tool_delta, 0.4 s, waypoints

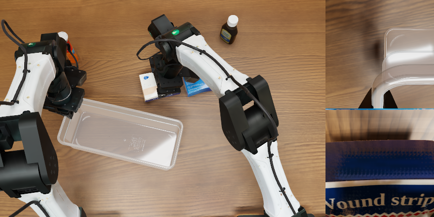R -15 887 382, -28 96 -7, 24 0 -97, 69. L -260 835 276, -4 98 -19, 97 -1 -23, 9. Camera 923, 0 94 33, 100 0 0

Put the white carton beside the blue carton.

R506506513498502501496 L500500501500500499491
